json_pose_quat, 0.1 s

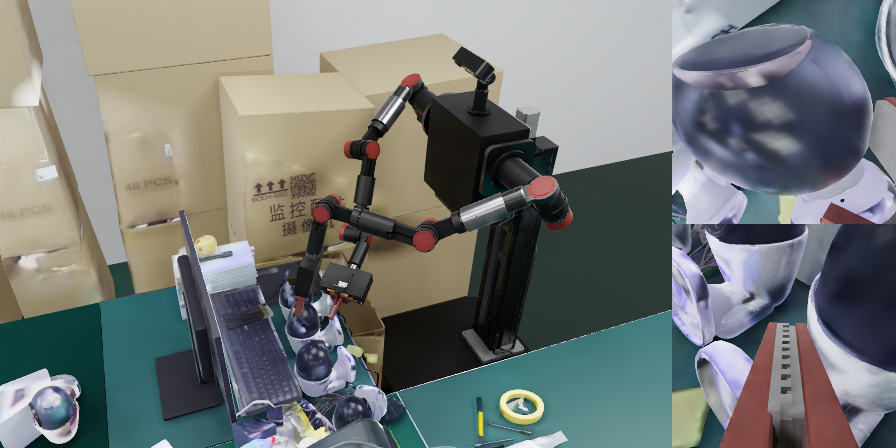R 515 163 104, 65 67 -36, 72 -69 0, 0. L 601 149 164, 24 6 -97, -50 -85 -17, 70. Camera 957 1411 1335, -28 -78 -56, -94 34 0
{"right": {"position": [0.515, 0.163, 0.104], "rotation": [0.219, -0.758, -0.324, -0.522], "gripper": 0.000}, "left": {"position": [0.601, 0.149, 0.164], "rotation": [0.060, -0.955, 0.271, -0.108], "gripper": 0.070}}

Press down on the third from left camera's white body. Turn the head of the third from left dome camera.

{"right": {"position": [0.517, 0.163, 0.095], "rotation": [0.220, -0.760, -0.328, -0.516]}, "left": {"position": [0.601, 0.149, 0.158], "rotation": [0.062, -0.955, 0.270, -0.106]}}
